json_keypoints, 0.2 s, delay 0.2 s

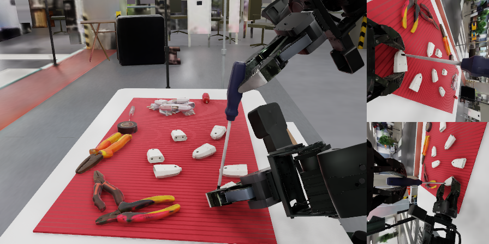R 418 188 237, 74 23 -63, -24 97 7, 26. L 439 194 14, 49 -68 -55, -81 -58 0, 61. Camera 483 787 395, 6 -93 -36, -100 -6 0
{"right": {"points": [329.4, 160.2, 312.8, 423.6, 165.8, 235.2, 412.4, 209.9, 238.2]}, "left": {"points": [380.4, 276.0, 79.8, 406.0, 170.6, 14.4, 471.8, 217.6, 14.4]}}

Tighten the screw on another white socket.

{"right": {"points": [330.7, 159.5, 316.3, 422.0, 177.1, 239.8, 417.2, 196.4, 241.1]}, "left": {"points": [380.4, 276.1, 80.0, 410.4, 173.9, 14.5, 467.4, 214.7, 14.5]}}
